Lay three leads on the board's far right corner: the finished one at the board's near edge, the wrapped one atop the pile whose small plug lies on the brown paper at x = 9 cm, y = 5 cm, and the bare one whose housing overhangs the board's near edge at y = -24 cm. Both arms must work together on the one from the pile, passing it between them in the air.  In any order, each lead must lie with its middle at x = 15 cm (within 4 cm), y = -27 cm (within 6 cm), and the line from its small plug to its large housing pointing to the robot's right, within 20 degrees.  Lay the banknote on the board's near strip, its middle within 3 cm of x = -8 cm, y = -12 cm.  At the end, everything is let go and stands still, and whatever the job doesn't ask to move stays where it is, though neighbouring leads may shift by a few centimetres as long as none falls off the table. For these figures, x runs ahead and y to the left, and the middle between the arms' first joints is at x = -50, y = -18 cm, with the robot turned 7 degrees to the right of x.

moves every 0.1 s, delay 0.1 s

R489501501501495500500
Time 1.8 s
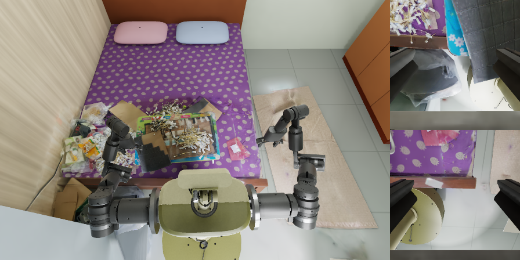C560 R600791394497600500600503502079e627755354 L394797384502600495600498505079e377761344

R478503498500491501500 L503500501
R460504499501485502491 L503500501
R446505500503479502491e485497508 L502501500
R440505500503476502488e484494510 L502501500
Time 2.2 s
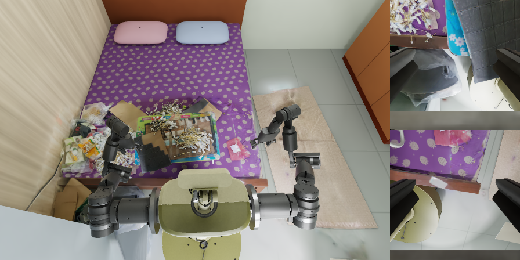C560 R587792395496600502598504521073e621756356 L394797384502600495600498505079e377761344

R440505500503476502495 L502500500
R439505500503476502492
R439506500503476502494
R439506500503476502491
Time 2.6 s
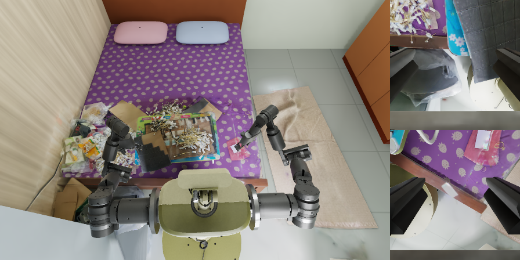C560 R561794395491599506582504556061e611754359 L394797384502600495600498505079e377761344

R439505500503476501495e469492509
R439505500503476501491e468490509
R439505500503476502495
R439505500503477502491
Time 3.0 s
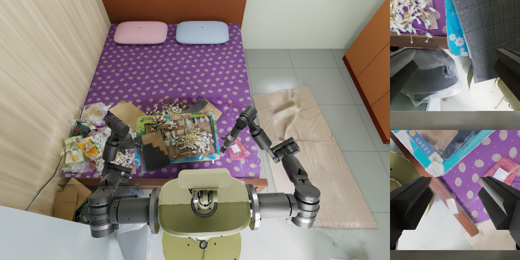C560 R534797395486599508555501584050e597751362 L394797384502600495600498505079e377761344

R439505500503476502494
R439505500503476502491
R439505499502477502495
R441504499502477501492
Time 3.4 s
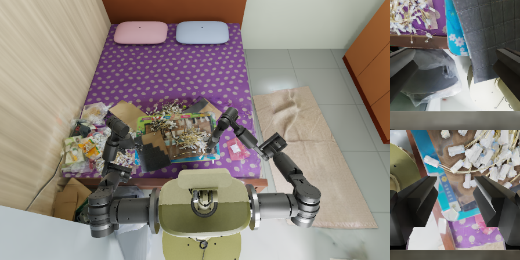C560 R507799395480598507519497598039e581746363 L394797384502600495600498505079e377761344

R443504499503478501495
R458503498502485501495
R473502497500491501500
R488502498499496501500
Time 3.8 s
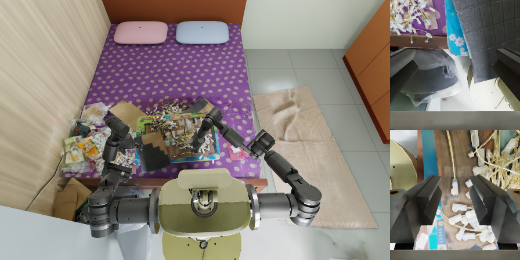C560 R486800395477597506491492599031e567739362 L394797384502600495600498505079e377761344

R497500497
R500501497
R500501497
R500501497
R501501497
R500500498
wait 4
R496510499500499499491
R492520499500498499491
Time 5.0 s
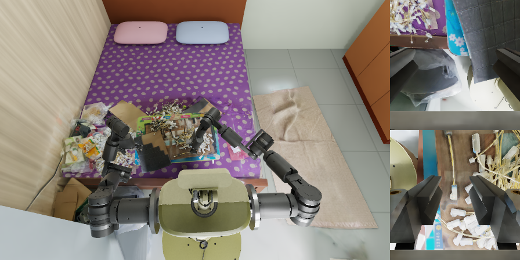C560 R484802395477597505488492599029e565738361 L394797384502600495600498505079e377761344

R492523499500499500490
R493524499
R496522499
R499518499
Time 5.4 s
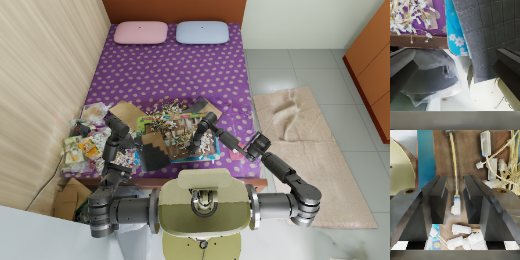C560 R481811395477597504488493599017e562740359 L394797384502600495600498505079e377761344

R501510500500499500483
R500502500500499500483e503497502
R500500500500500500494
hold
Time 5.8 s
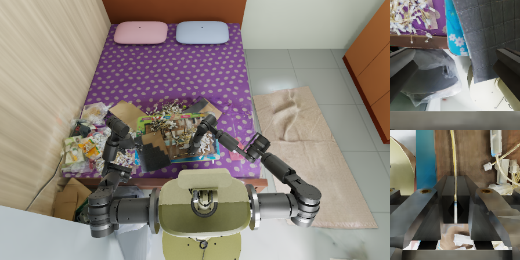C560 R481815394477597504486493599002e562741359 L394797384502600495600498505079e377761344

hold
hold
R500486500
R500471500
R499468501
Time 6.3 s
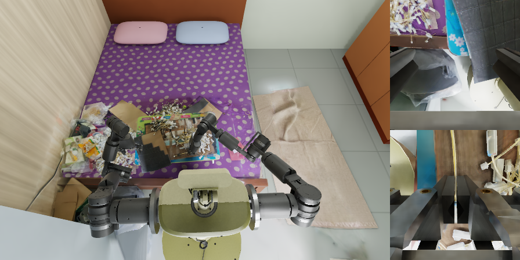C560 R481811394477597504486493599002e563739359 L394797384502600495600498505079e377761344

R500469500
R501483500
R500496501
hold
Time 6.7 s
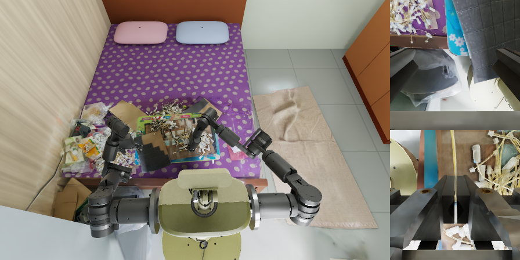C560 R481801395476597504486492599002e562735361 L394797384502600495600498505079e377761344

hold
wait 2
R507492503
R515484507
R528473514
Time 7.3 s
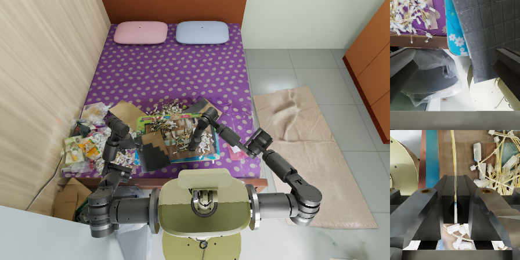C560 R483799395477597504486493599002e564734363 L394797384502600495600498505079e377761344

R538463519
R541459524
R541459526
R536464536503501501498
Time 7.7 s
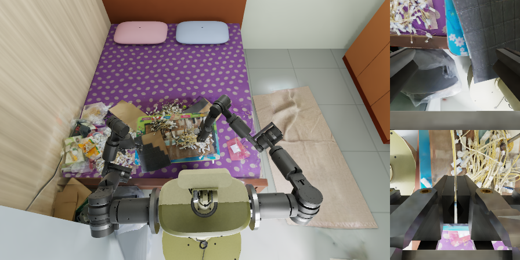C560 R498783404477597504486493599002e573728368 L394797384502600495600498505079e377761344

R531469545505501501498
R520480555512503503498
R511488562518504506498
R505498562518503506498
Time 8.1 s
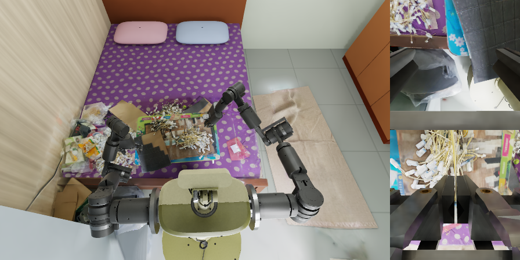C560 R508771426472594518489479597002e581721372 L394797384502600495600498505079e377761344

R500504563517503506498
R499519557514503505498
R498533551512503504498
R499548533507501502498
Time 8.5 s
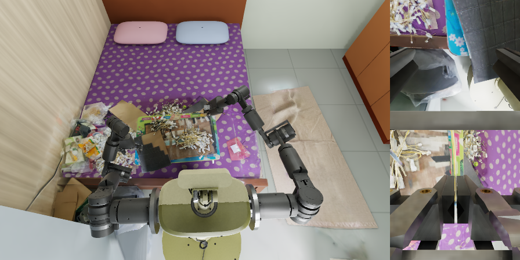C560 R507776452465584541496455589002e585727372 L394797384502600495600498505079e377761344

R499559517
R499555509
R499546506
R499533503
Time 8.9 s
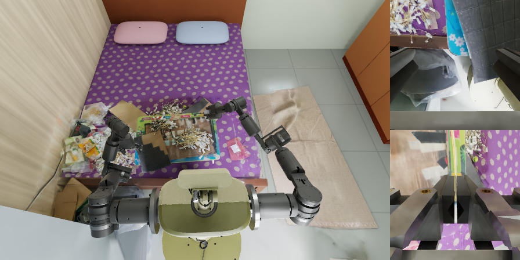C560 R508799460465583544497452588002e583736369 L394797384502600495600498505079e377761344

R499522500
R500512500499500500520
R500503500499500500520
R499500500500500500517
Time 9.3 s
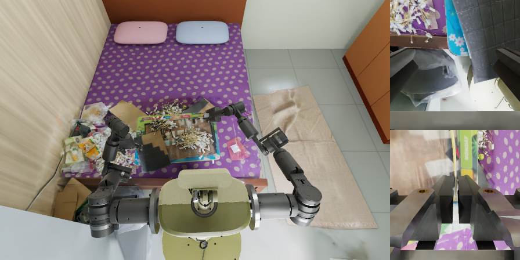C560 R508808461465583543497453588011e581738367 L394797384502600495600498505079e377761344

hold
hold
hold
hold
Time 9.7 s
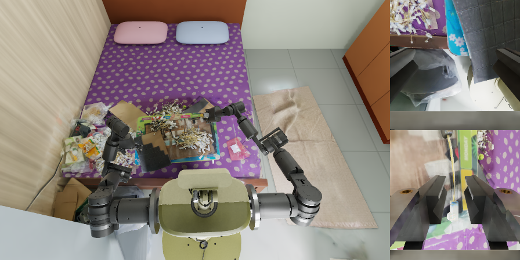C560 R508808461465583543497453588021e582738367 L394797384502600495600498505079e377761344

R504490495
R508481490
R515475476500500500505
R519470463500500500505
R521477452500500499506
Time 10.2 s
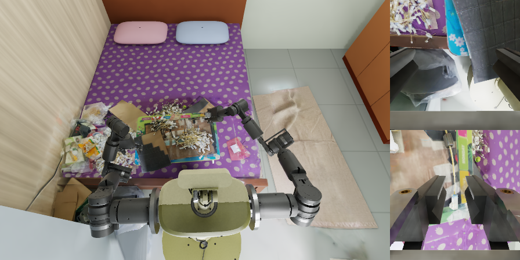C560 R511797453464582544498452588023e591741367 L394797384502600495600498505079e377761344

R519485445500500499505
R510491442500499499505
R501493441
R488499442
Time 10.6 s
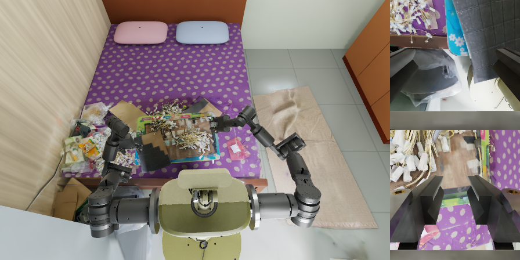C560 R517790429464582544498452588027e605747364 L394797384502600495600498505079e377761344

R479503444
R479506455499507501500
R480507465498514503500
R487505477496523506500
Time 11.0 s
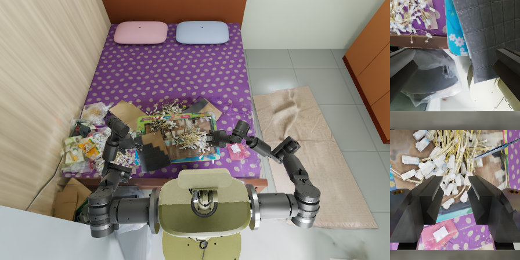C560 R510792407467583546506454588028e600752361 L394797384502600495600498505079e377761344

R492504487494530508500
R493504489494531508500
R493504488494531508500
R493504489494532508500
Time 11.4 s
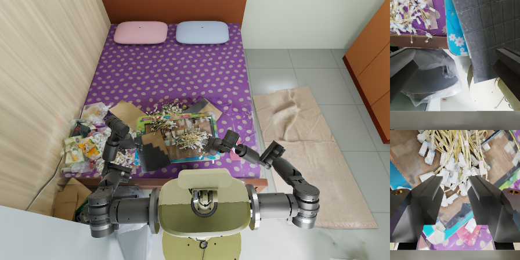C560 R507794401479584550550465579028e584758355 L394797384502600495600498505079e377761344

R493504489494532508500
R492504488494531508500e466497490
R492505488494532508500e468494491
R493504490494532508500
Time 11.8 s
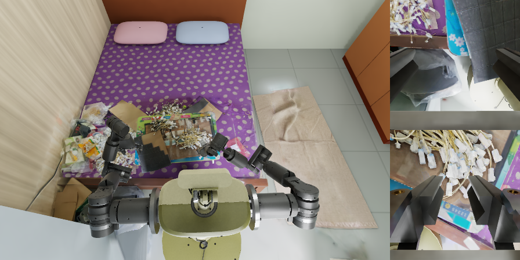C560 R504796396493587548587481546028e569759349 L394797384502600495600498505079e377761344

R493505489493531508500
R493505488493531508500
R492505488494532509500e483484502
R492505489494532509500e496474520
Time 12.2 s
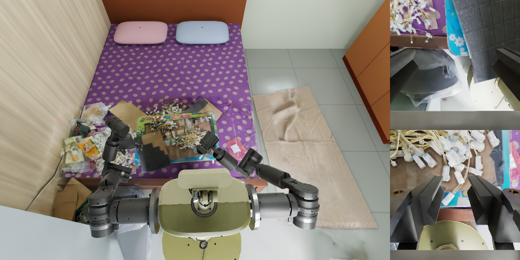C560 R501798391504592539600497498028e556755344 L394797384502600495600498505079e377761344

R494504491494531507500
R494503491494530507500
R494503491494528508500
R496503493496520506500
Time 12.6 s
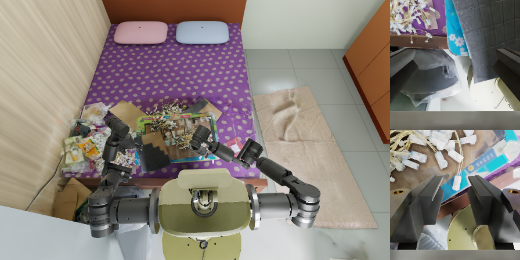C560 R500801387509596526586506450028e555745352 L394797384502600495600498505079e377761344

R497502495497513503500e501490507
R498501498498507501500e501491506
hold
hold
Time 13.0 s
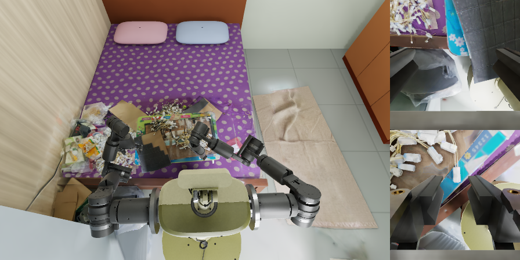C560 R498802385509597521576507435028e555741354 L394797384502600495600498505079e377761344

hold
hold
R502510502500499500500
R503520503500497500500
R503524504
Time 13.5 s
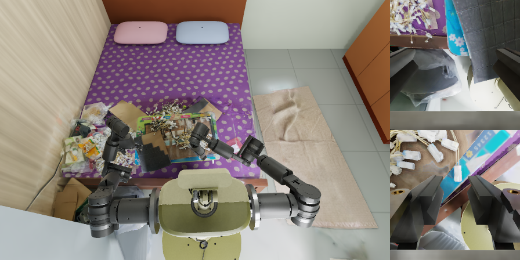C560 R498806385508597521577507437028e556743354 L394797384502600495600498505079e377761344

R503524504
R503520504
R502517504e507503502
R501509502500499500478e505500503
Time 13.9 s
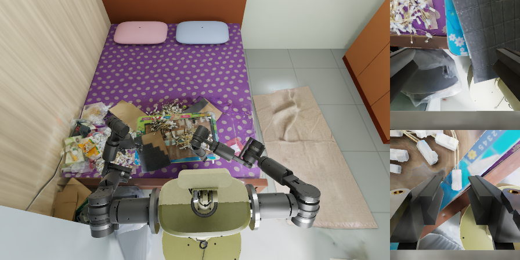C560 R499814387508598521578507437028e558746353 L394797384502600495600498505079e377761344

R500502500500499500478
R500500500500500500488
hold
hold
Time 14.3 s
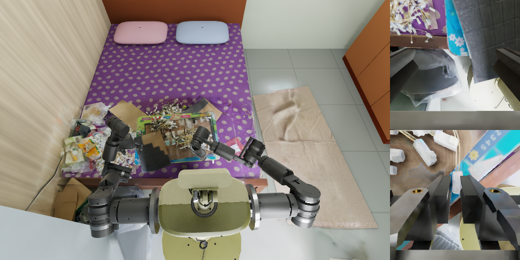C560 R499815387507597521578507438010e559746354 L394797384502600495600498505079e377761344

hold
R500486500
R500472500
R500468500
R500469500
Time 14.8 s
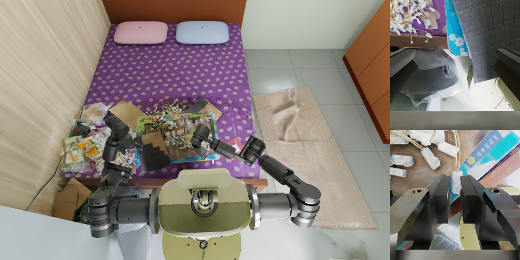C560 R500808387508597521578507438011e559743355 L394797384502600495600498505079e377761344

R499483500
R500496501
hold
hold
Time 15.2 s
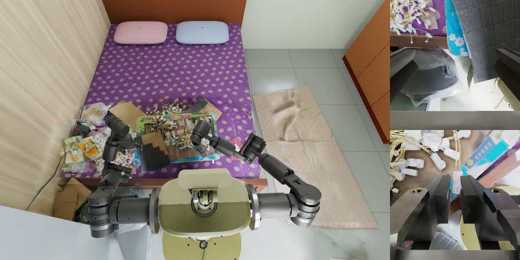C560 R500802387507597521578508438011e558740357 L394797384502600495600498505079e377761344

R506497508501495499490
R514495516501490497490
R526491530502483495490
R534488540503476493490
R535487547504474493490
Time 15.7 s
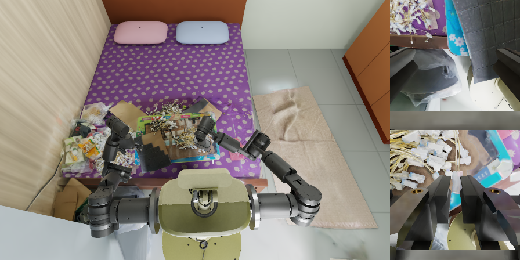C560 R507799397508597525590503457010e565737361 L394797384502600495600498505079e377761344

R533487550504473493490
R526491550504471491490
R518495549504470491490
R511497549504470492490
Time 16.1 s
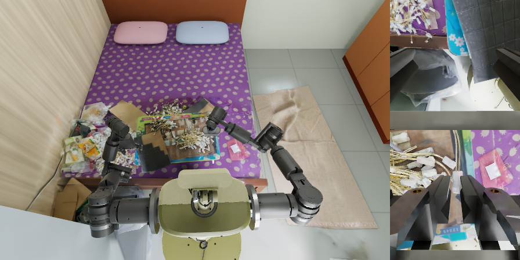C560 R518794418507594534600492502010e577731368 L394797384502600495600498505079e377761344

R508498551504469491490
R503501547504469491490
R499504542503470492490
R495507534503470492490
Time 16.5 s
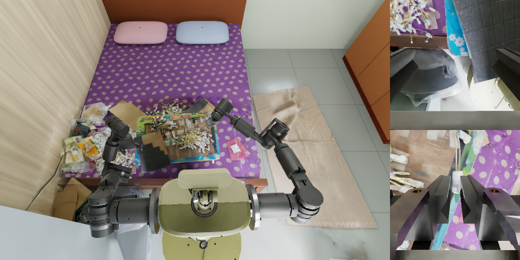C560 R520795439500591542584477549010e581725371 L394797384502600495600498505079e377761344

R492508529504469492490
R492510524504471492490
R492511521503474493490
R494515515502484496490
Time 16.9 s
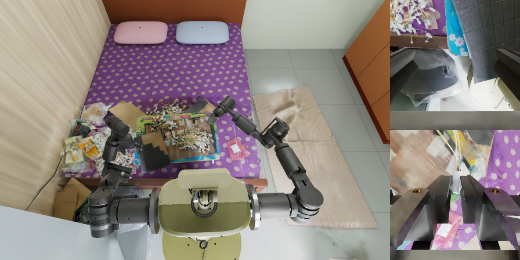C560 R517799452492589546549464579010e581725371 L394797384502600495600498505079e377761344

R496518510501494499490
R498520506
R499519504
R499511502500500500514
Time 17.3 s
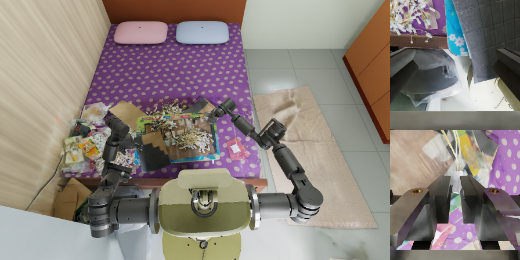C560 R515807456489588546539461584010e578726370 L394797384502600495600498505079e377761344

R500503500500500500512
R500500500500500500511
hold
hold
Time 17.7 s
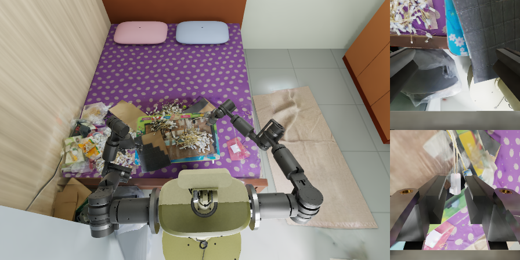C560 R515809456489588546539461584020e578727370 L394797384502600495600498505079e377761345

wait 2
R501491496 L505500507501502500494
R502483491 L510500514502504500494
R500469487499499501500 L517500527505508499485
R498457483 L523501536507511499489e496485512
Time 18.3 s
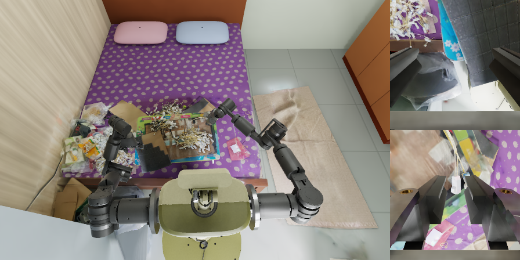C560 R514803453488588546538462584020e580726371 L397797389503600497600497500071e377759346

R489450487498497505506 L527500541507511499482e499483514
R481449491496495508506 L528500543507512499489
R480449493495496508507 L529500544508513500481
R479448492495495508500 L529500544508513500489
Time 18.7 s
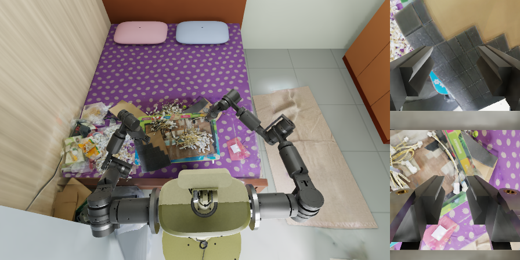C560 R510782448479589541537469587025e584718373 L408797407504600508598497481047e379753352

R478450492496495508505 L527499541507511499484
R480453493496496507500 L525499538507510499492
R485466495497497505500 L519500528505508499491
R490478496498498504500 L512500518503505499500
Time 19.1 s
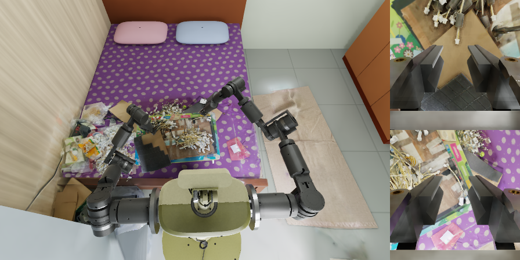C560 R501761445467589533534478592029e581707373 L419798425507598517593499464028e383748357

R496490498 L505499508
R499498499 L501499502
hold
hold
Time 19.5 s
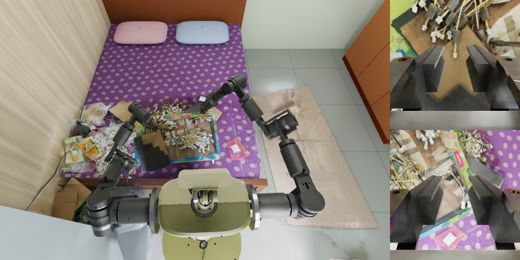C560 R500758444465588531533481592029e580705373 L421798428509598519592499461026e384747358

L502510502500503500500
L503521504500506501500
L502523504500504500500
L502520504500502500500
L502518503
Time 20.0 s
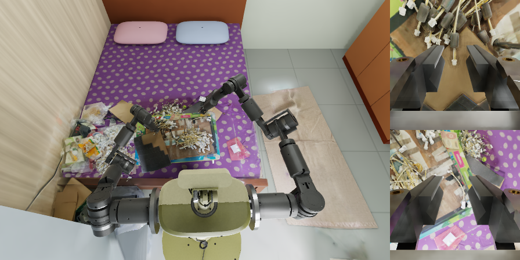C560 R500758444465588531533481592029e580705373 L422805430509598518590500456026e385748357

L502516503
L501508502500500500480
L500502500500500500480
L500500500500500500491
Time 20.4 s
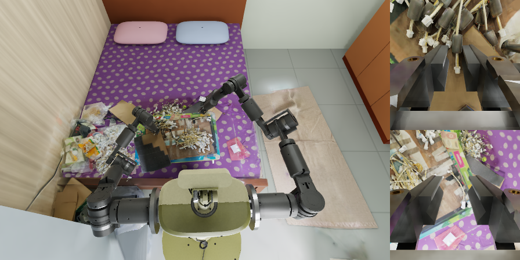C560 R500758444465588531533481592029e580705373 L422810431509598518590500456012e385750356

hold
hold
hold
L500487500
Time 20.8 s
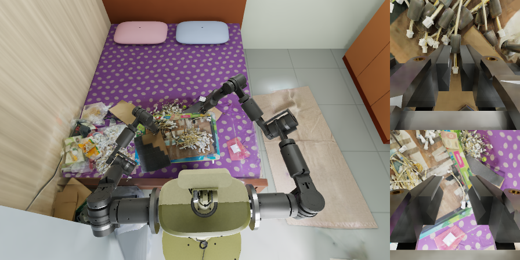C560 R500758444465588531533481592029e580705373 L422810431509598518590500456009e385749357

L500474500
L500471501
L500472500
L501484500
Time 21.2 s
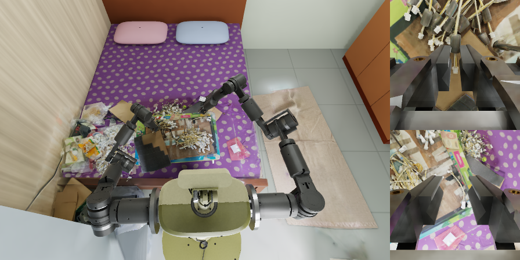C560 R500758444465588531533481592029e580705373 L422801431508598518589501455009e385746359

L501496501
L500500500
hold
hold
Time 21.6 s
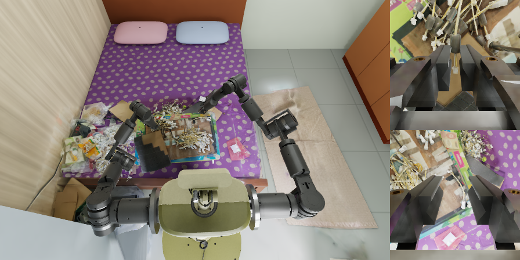C560 R500758444465588531533481592029e580705373 L422798431509598518589501455009e386743360

L503490502
L506479504
L513462508
L518449510
L533453511503507501500
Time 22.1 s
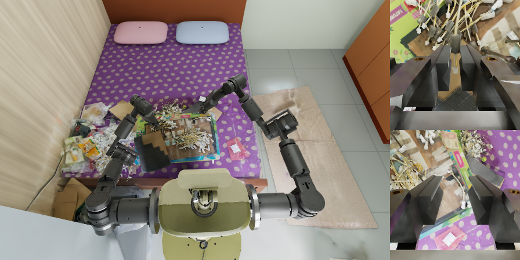C560 R500758444465588531533481592029e580705373 L425786433508598518589500455009e390736364

L545462511506513502500
L555477508507518502500
L560489507508521503500
L559493506508521503500
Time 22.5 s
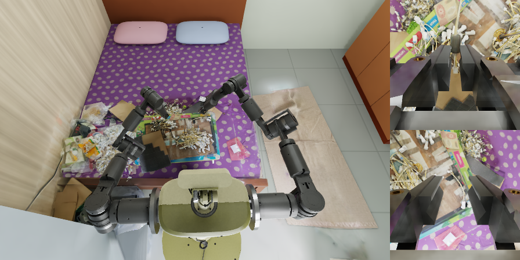C560 R500758444465588531533481592029e580705373 L446773438510596524577507437009e402724369

L557493505508520503500
L542495504506514502500
L528497503504509501500
L513499501502504500500
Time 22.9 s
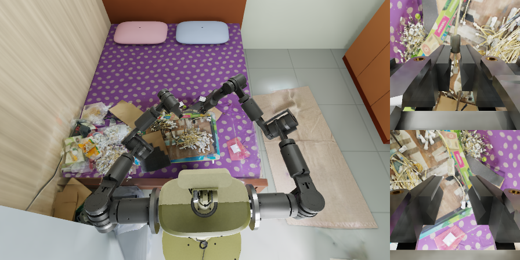C560 R500758444465588531533481592029e580705373 L467771441514594530558517421009e413720369

L503500500
hold
hold
hold
